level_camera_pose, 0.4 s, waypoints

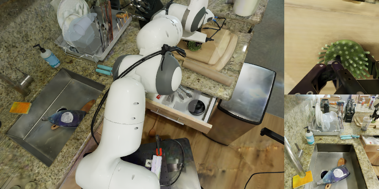R 183 771 726, 3 100 8, -91 0 41, 46. Camera 983, -13 87 47, 99 15 0
R546693432503600508409500541046

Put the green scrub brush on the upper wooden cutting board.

R547694434504600509409500542013
